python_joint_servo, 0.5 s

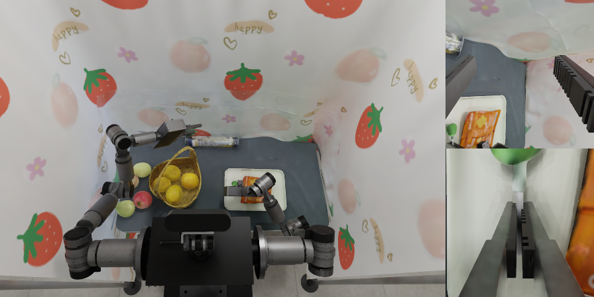R joints 123 -88 -118 -110 20 117 39, 318 -139 23, 29 18 -94, 2 -98 -18, 3. L joints -134 -92 -85 112 -47 -100 125, 489 42 347, 47 -75 -47, -1 -53 85, 52. Camera -94 -43 1296, 46 -3 -89, -2 -100 2
right.servo_j([2.151, -1.538, -2.056, -1.926, 0.356, 2.049, 0.679])
right.gripper.move(0.003)
left.servo_j([-2.333, -1.609, -1.483, 1.949, -0.822, -1.749, 2.187])
left.gripper.move(0.052)

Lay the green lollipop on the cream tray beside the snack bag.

right.servo_j([2.156, -1.542, -2.062, -1.923, 0.349, 2.054, 0.680])
right.gripper.move(0.026)
left.gripper.move(0.053)
